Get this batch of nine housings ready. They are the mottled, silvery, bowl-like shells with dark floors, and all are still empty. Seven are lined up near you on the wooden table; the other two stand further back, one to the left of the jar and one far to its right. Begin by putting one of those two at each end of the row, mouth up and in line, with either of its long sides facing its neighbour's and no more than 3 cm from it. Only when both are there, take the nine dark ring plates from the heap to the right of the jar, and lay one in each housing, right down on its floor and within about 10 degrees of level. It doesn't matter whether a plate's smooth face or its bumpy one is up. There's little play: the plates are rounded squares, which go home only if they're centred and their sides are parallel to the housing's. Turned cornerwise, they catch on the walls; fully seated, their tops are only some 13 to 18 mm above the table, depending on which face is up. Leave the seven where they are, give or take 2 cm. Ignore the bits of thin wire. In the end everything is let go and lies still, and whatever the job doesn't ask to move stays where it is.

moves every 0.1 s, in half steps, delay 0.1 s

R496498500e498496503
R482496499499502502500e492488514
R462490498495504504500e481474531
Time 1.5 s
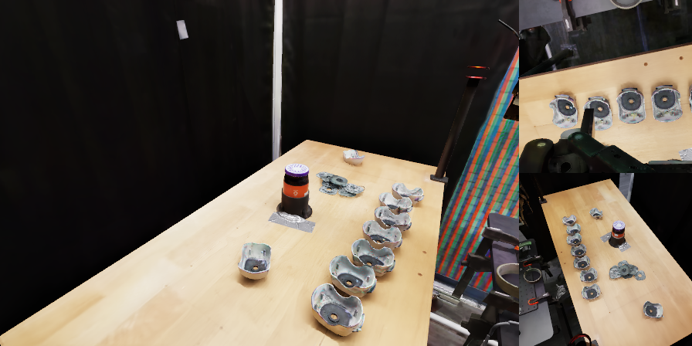C527 R608526360508599514426515435088e706453289

R432484496493508508500e468456553
R402480497488512512500e449438577
R374480496483518513500e427424598
R351484499478522513500e402418616
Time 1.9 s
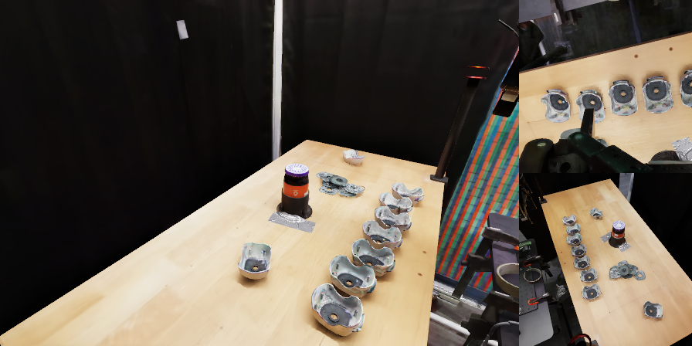C527 R601525360505599513424512437088e703450294

R331492501475526511500e376416628
R313504504474532508500e350422636
R298522506475536506500e326434638
R288540507476540502500e305452632
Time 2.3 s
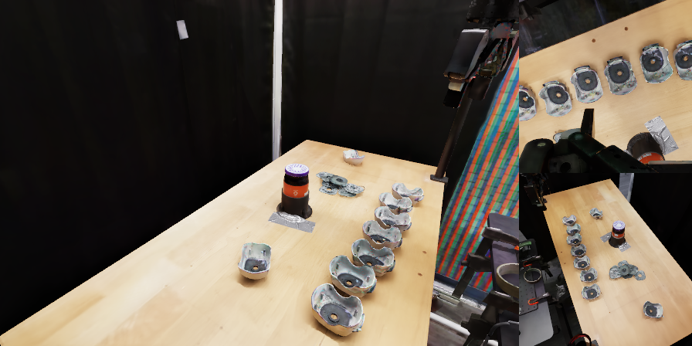C527 R580523359498600503416501446088e690440309

R282562508477544500500e289474625
R279582509480546498500e277498610
R279604509484548495500e271522593
R286622506490548494500e271546574
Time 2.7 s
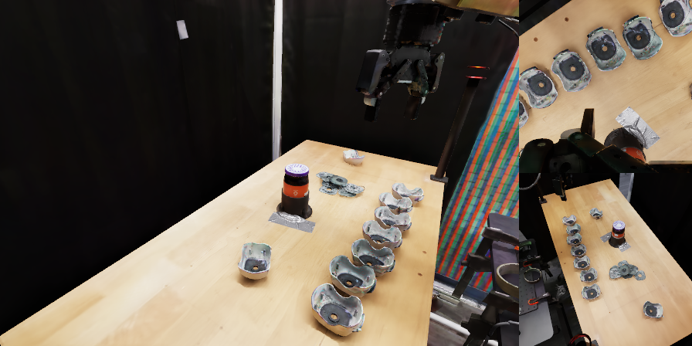C527 R552532360497600494407495464088e664436325

R294638501494548494500e278568555
R308648496499548495500e287586535
R325654492501544494500e303600516
R342654491505542496500e322608500
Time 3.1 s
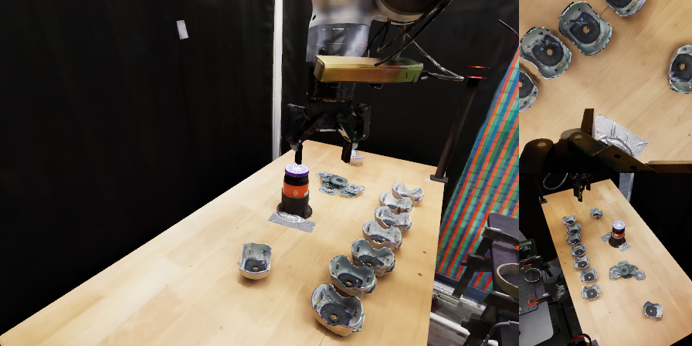C527 R526553359499600492401498486088e635443333

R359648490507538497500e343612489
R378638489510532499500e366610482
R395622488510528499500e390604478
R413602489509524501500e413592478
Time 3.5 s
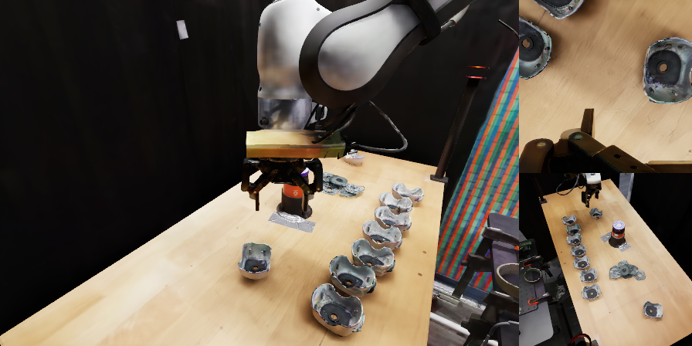C527 R509576356501600496400501504088e613457332

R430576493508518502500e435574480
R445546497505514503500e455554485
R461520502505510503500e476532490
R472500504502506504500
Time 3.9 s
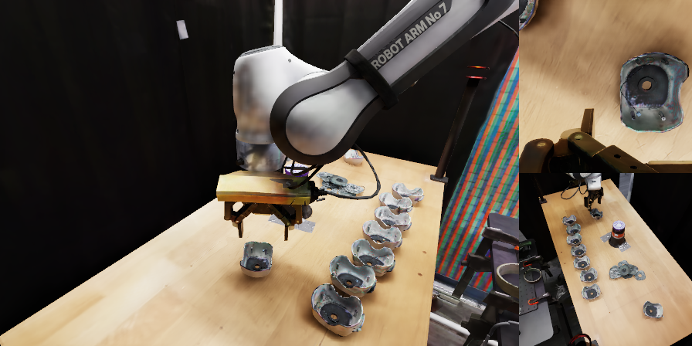C527 R502589354502600499401502511088e603467330

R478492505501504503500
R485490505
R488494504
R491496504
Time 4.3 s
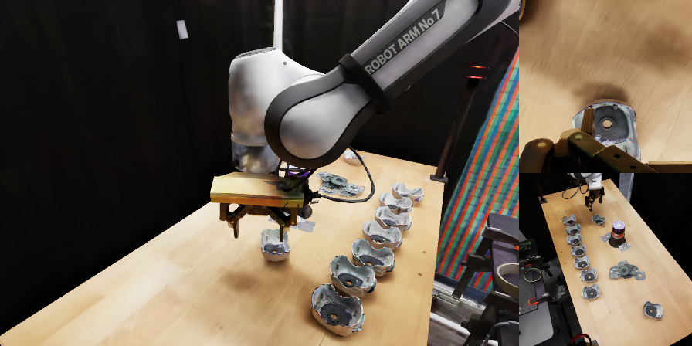C527 R500590354501600500401501512088e602469330

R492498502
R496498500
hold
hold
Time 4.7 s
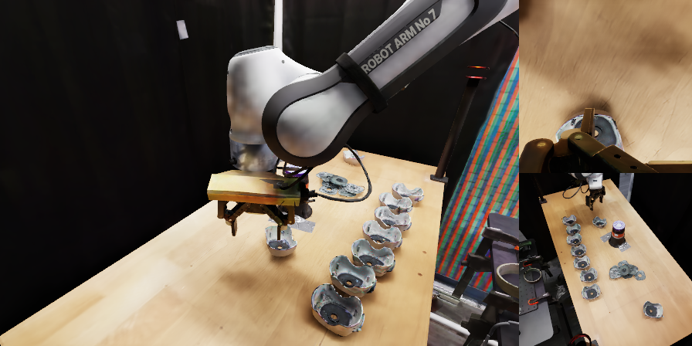C527 R498589355500600500401500513088e602469330

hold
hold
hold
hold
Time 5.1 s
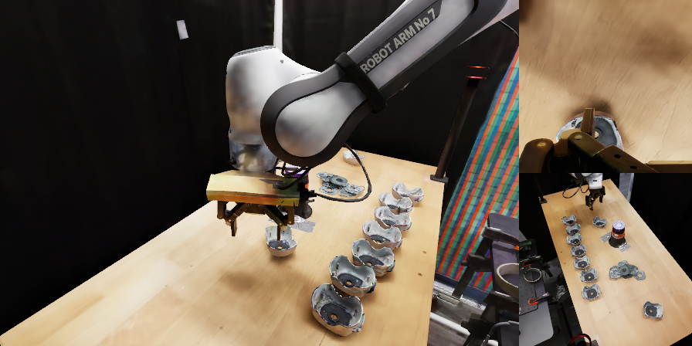C527 R498589354501600500401501513088e602470330

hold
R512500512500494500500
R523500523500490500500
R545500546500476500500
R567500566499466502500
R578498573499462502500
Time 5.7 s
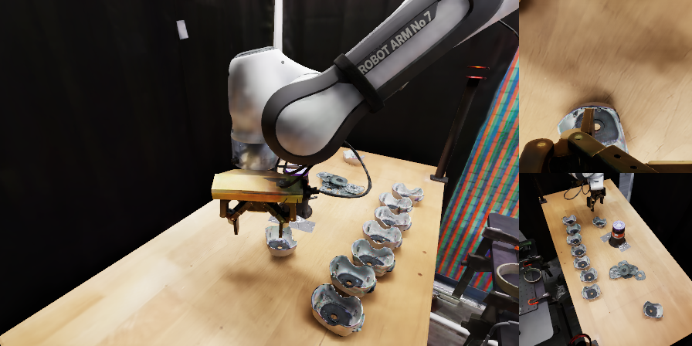C527 R500590358502600500400502508088e602469331

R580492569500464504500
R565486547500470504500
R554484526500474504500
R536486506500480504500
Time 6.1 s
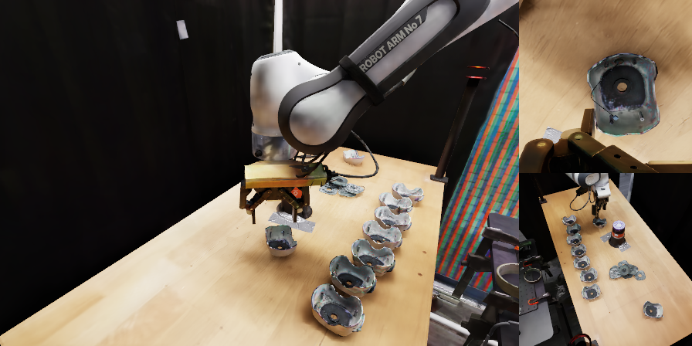C527 R508591369502600500400502496088e605466335

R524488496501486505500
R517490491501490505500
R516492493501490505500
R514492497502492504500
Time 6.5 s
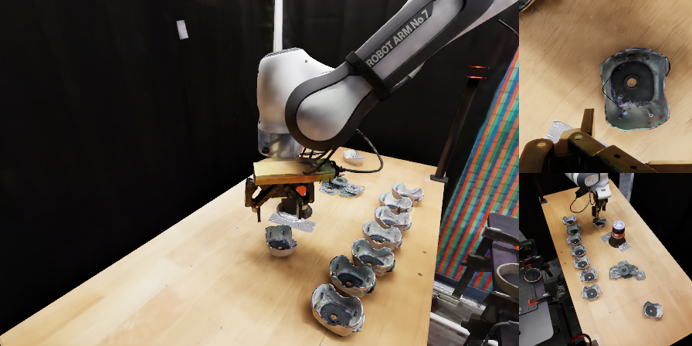C527 R511590370502600499400502491088e607464335

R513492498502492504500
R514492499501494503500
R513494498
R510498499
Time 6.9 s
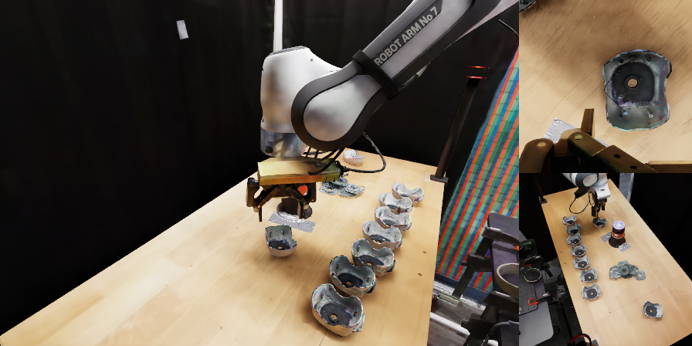C527 R511589369501600500401501488088e608463335

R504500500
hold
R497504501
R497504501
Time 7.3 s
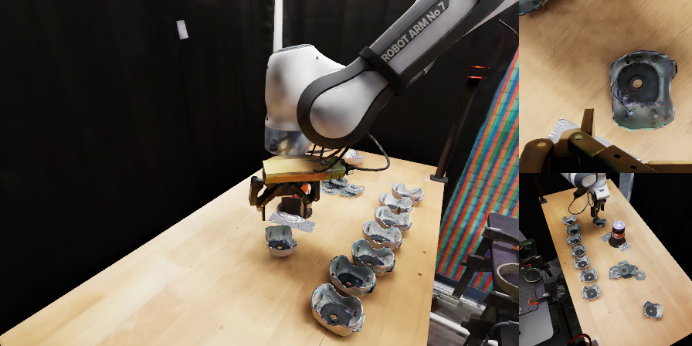C527 R513589369500600500401500487088e609462336

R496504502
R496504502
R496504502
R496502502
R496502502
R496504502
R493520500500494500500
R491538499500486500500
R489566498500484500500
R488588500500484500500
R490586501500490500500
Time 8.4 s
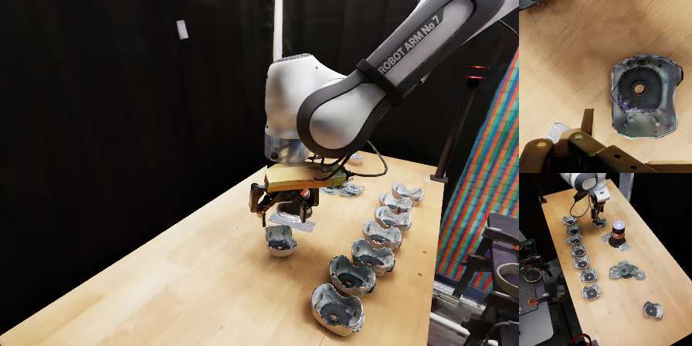C527 R513594369500600500402500482088e608464336

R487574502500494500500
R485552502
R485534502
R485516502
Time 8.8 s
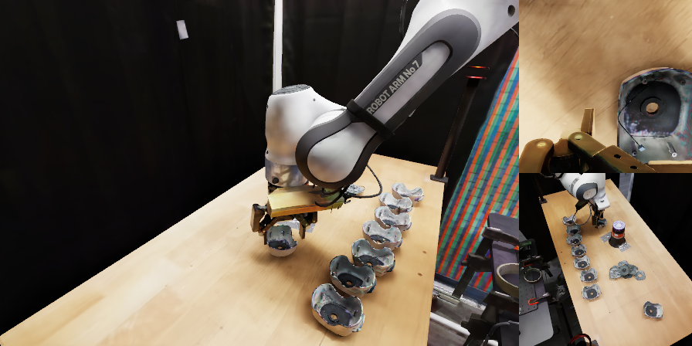C527 R514605369501600500402501479088e603469337

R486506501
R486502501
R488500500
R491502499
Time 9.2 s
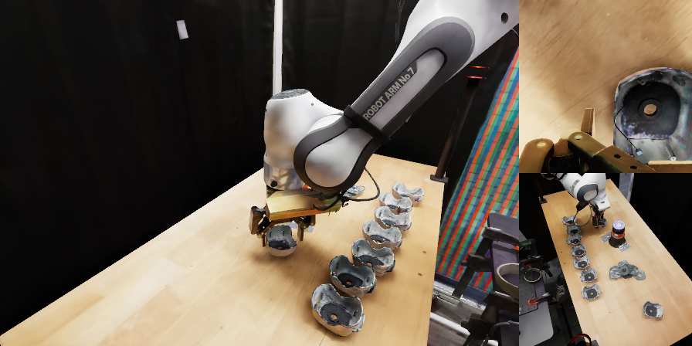C527 R513606369500600501402501479088e602470338

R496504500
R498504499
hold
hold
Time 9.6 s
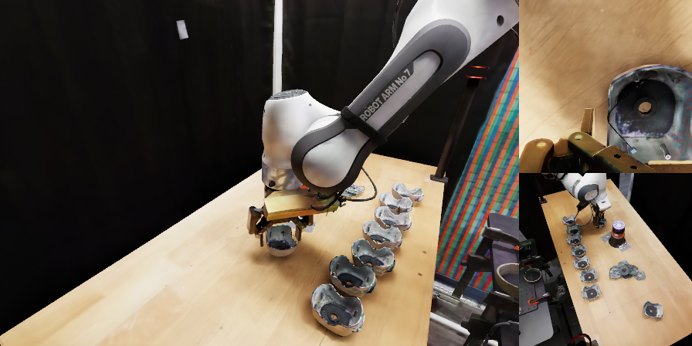C527 R512607369500600501402500478088e602471338

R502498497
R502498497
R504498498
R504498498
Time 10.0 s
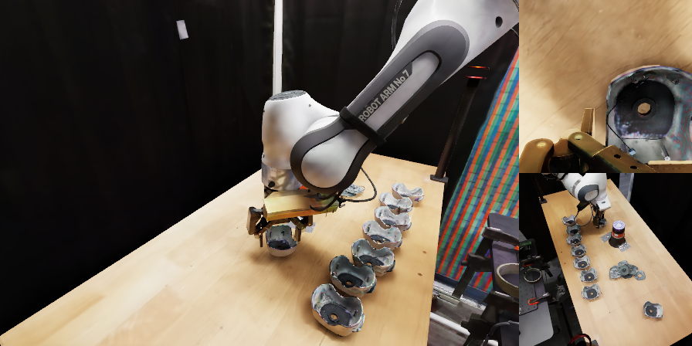C527 R511607369500600500402500479088e602471338

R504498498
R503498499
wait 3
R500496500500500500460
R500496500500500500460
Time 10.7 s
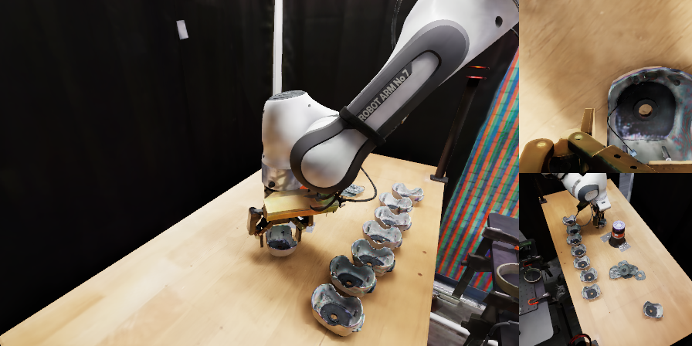C527 R512607369500600500402500479087e602471338

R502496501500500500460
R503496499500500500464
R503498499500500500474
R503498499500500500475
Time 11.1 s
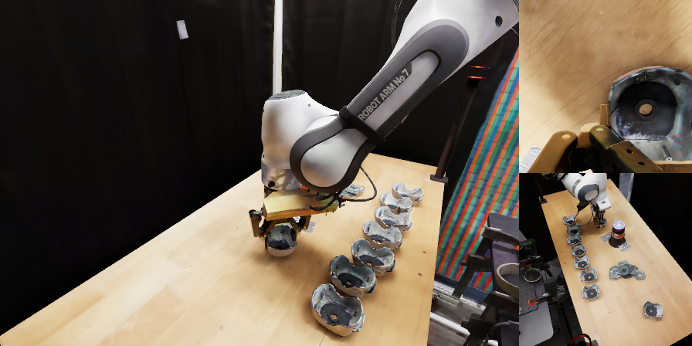C527 R512607369500600500402500479065e602471338

R503478499500498500475
R503460499500494500490
R502426480500482500490
R504400463500470500490
R508416406503458499490
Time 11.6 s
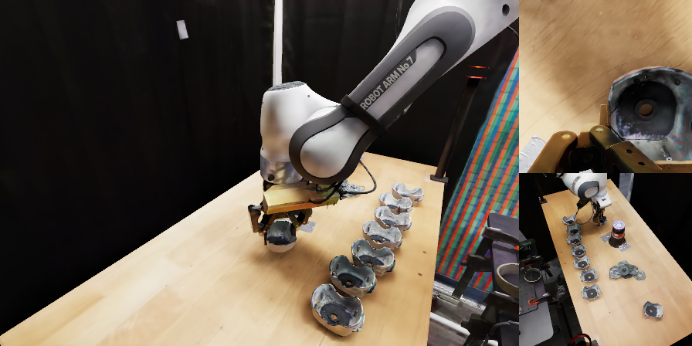C527 R511601368500600499403500474065e604469337

R515444359503450499490
R522476324505444499490
R525498312505442499490
R523506327504444500490
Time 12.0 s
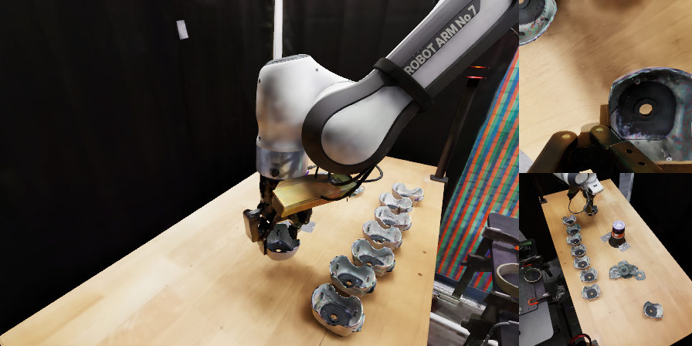C527 R510592347501600498413499451065e608462332

R517506344505448503490
R512504379505456503490
R509502405506462506490
R505500438506472506490
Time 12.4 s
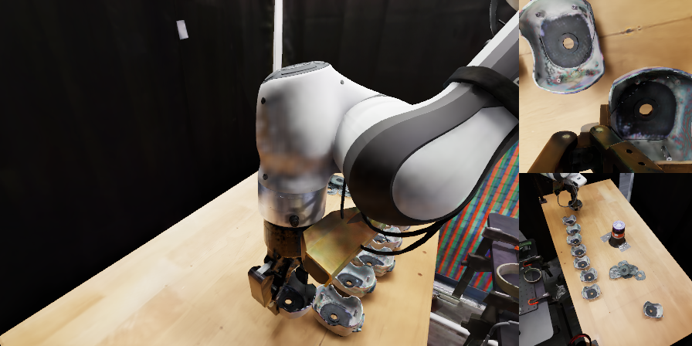C527 R512592321503600498428500430065e609461324

R503500460506480506490
R503500483504488505490
R502500497504492505490
R501500505504496505490
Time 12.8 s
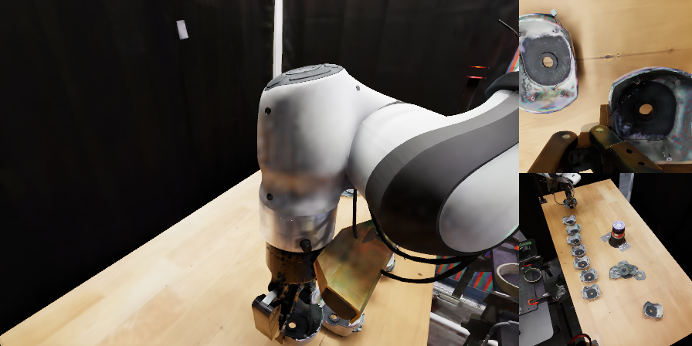C527 R512592313503600498435500424065e609461322

R500500507504496505490
R500500507504498505490
R500500507504498505490
R501500505504498505490
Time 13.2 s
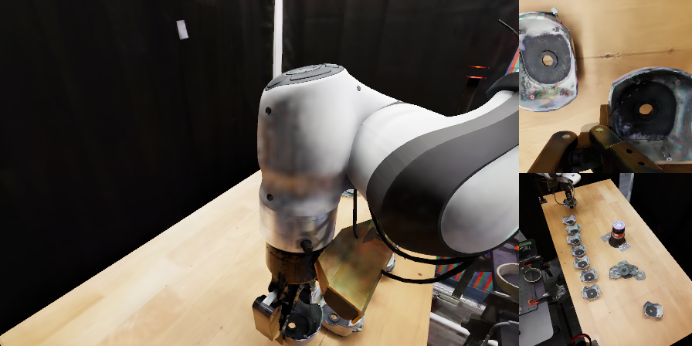C527 R512592313502600498436500423065e609461322

R504500505
R503500502
hold
hold
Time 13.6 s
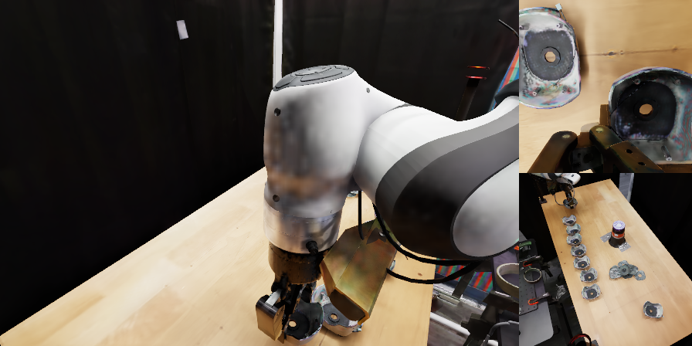C527 R513593314501600500438500422065e610460322

hold
hold
hold
R510506487500498500490
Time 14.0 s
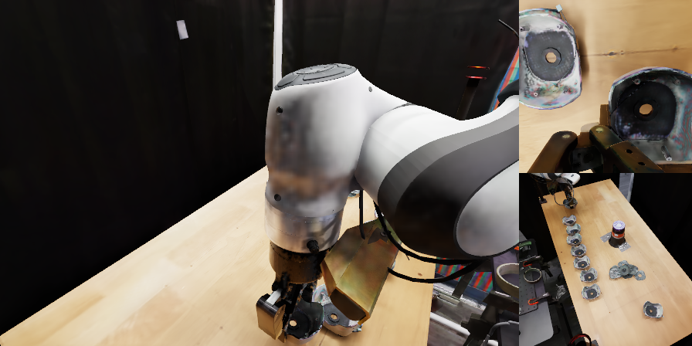C527 R513592314500600500437500422065e610460322

R522512476500494500490
R532534470500492500490
R538552469500492500490
R531558479
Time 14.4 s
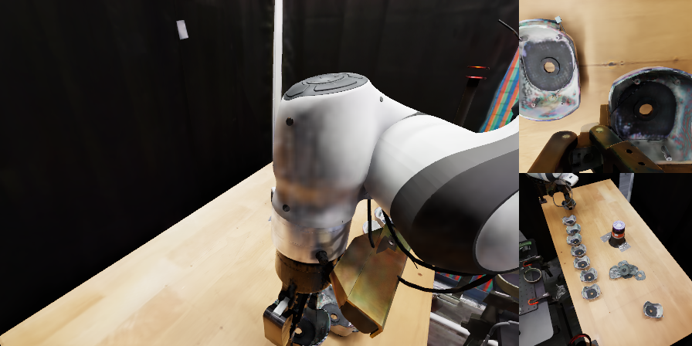C527 R515595311500600500439500421065e610460321

R521560489
R508552495
R499544497
R495536497
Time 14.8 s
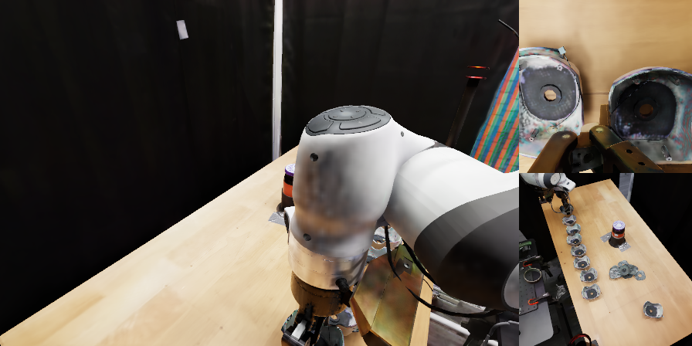C527 R520602310500600500440500420065e609461320

R494528499
R494524499
R494520499
R492518498
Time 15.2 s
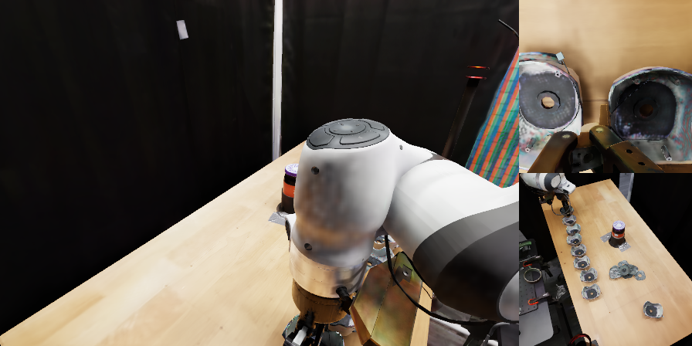C527 R520604310500600500440500420065e608462320

R492516498
R492514498500500500514
R491514499500500500509
R492514498500500500509
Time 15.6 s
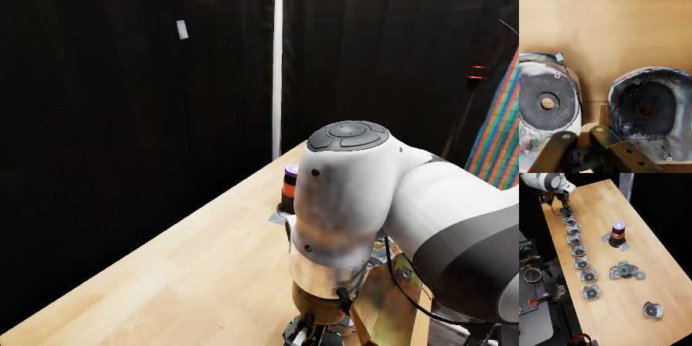C527 R520605310500600500440500420068e608462320

R492514498
R491510499
R491506499
R491502499
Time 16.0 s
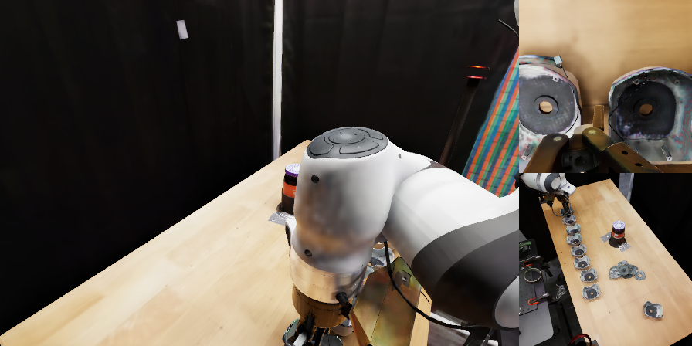C527 R520607309500600500440500420073e607463320

R494500499
hold
hold
hold
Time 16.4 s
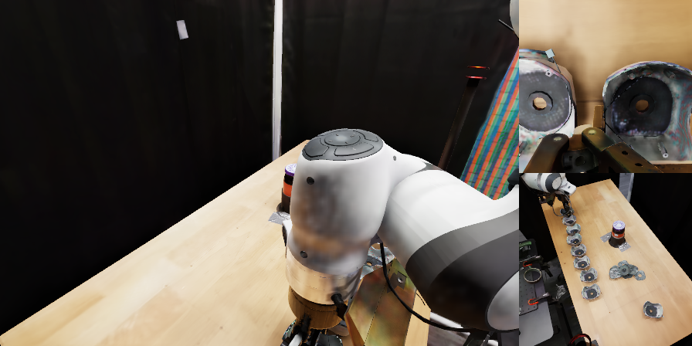C527 R519607309500600500440500420073e606464320

hold
R504498500
R504498500
R503498502
R503498502
R503498502
R503498502
R503480502
R503464502
R506424506500504500515
R509388512500506500515
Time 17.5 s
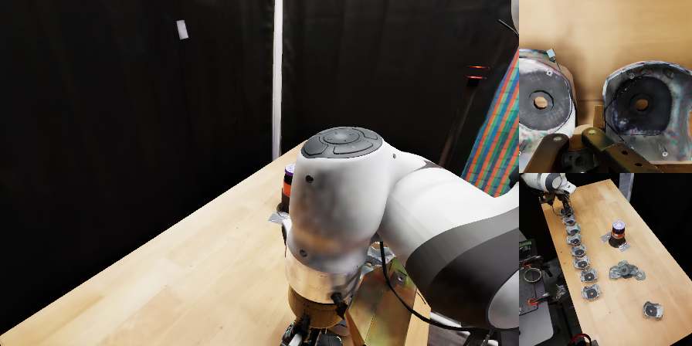C527 R519605309500600500440500420074e607463320

R536388557500510500513
R564404599498514499500
R592440638498516499500
R609470655497516498500
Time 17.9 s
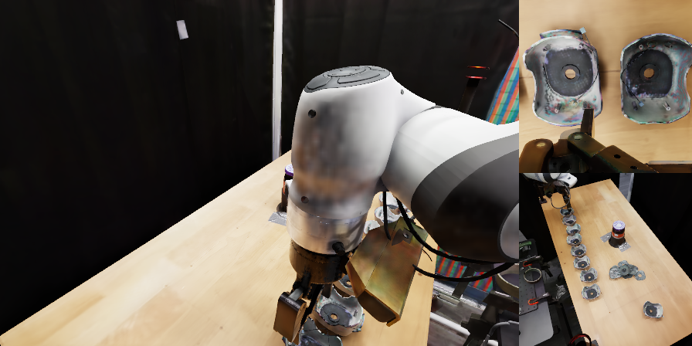C527 R520592318500600502436501423088e614456323

R616486657496514500500
R613492650493514503500
R607492644494512506500
R603490642496512507500
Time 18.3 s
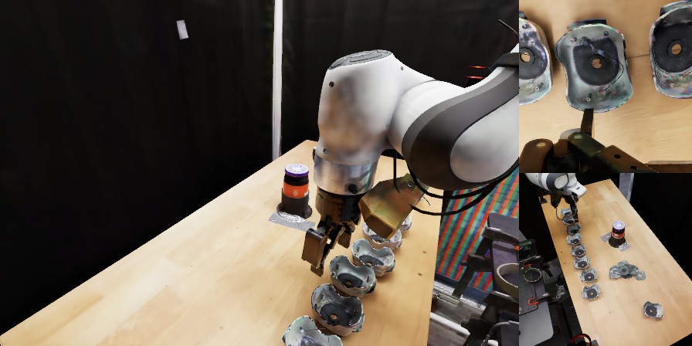C527 R535590343503600502429504430088e623449330

R601490643496512507500
R599488642496514507500
R596488642496514507500
R591490644498514508500
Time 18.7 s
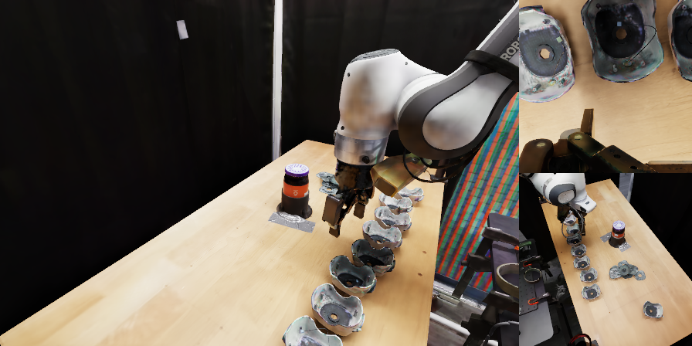C527 R550590368504600501423504436088e629446336

R585490645498512508500
R581492647498512508500
R573494649498512508500
R566494654498512508500
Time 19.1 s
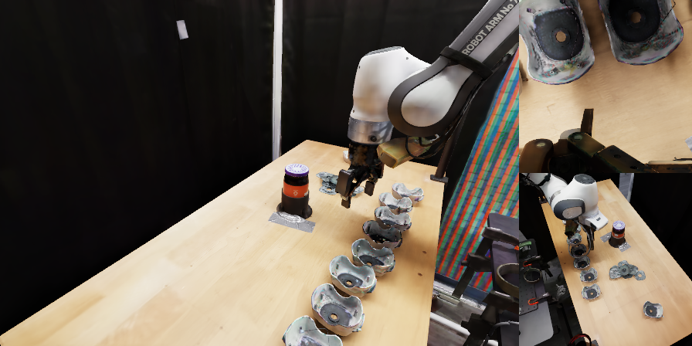C527 R563590392504600501418503443088e633446342

R554496661500512507500
R547500666499512506500
R542506670498512503500
R538510673496512502500
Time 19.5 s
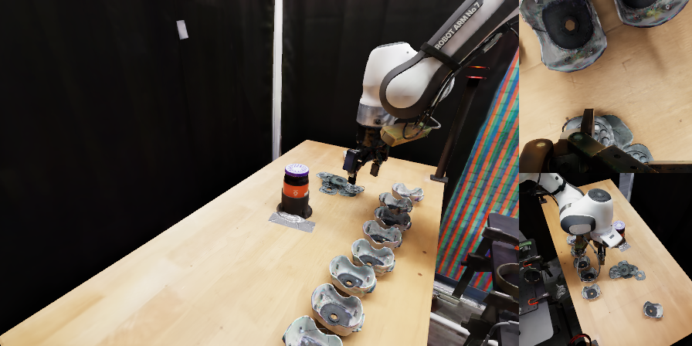C527 R574588416501600501413502450088e634447350

R536512676496512502500
R535514678498512503500
R534516680498512503500
R536516681498512503500
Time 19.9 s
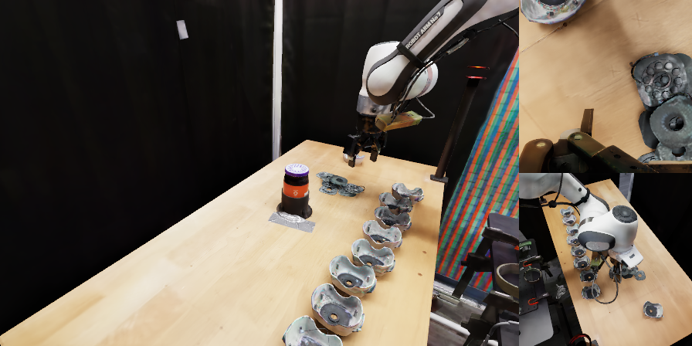C527 R583587441502600501409502458088e632453360

R535516682498512503500
R535516682498512503500
R529516672498512503500
R525516663498510503500
